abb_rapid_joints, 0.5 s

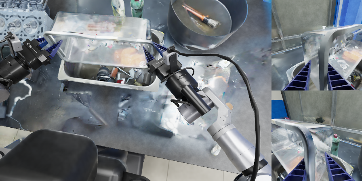R joints 101 -121 -99 -119 -75 -17 -68, 499 -155 318, 71 70 -5, 70 -71 -3, 38. L joints 102 109 94 -130 106 -22 99, 470 201 319, 82 -57 -5, -57 -82 3, 34. Camera 182 -169 874, 24 6 -97, 17 -98 -2
T_ROB_R: MoveAbsJ [101.1,-120.8,-98.7,-118.8,-74.8,-16.9,-67.9], vmax, fine, tool0;
T_ROB_R: g_MoveTo 38.3;
T_ROB_L: MoveAbsJ [102.3,109.4,93.9,-130.0,105.8,-21.9,98.9], vmax, fine, tool0;
T_ROB_L: g_MoveTo 34.0;

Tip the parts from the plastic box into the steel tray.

T_ROB_R: MoveAbsJ [73.5,-118.2,-77.5,-119.7,-33.2,-8.9,-11.8], vmax, fine, tool0;
T_ROB_R: g_MoveTo 0.0;
T_ROB_L: MoveAbsJ [96.5,106.3,97.8,-129.7,104.2,-3.9,82.1], vmax, fine, tool0;
T_ROB_L: g_MoveTo 0.0;
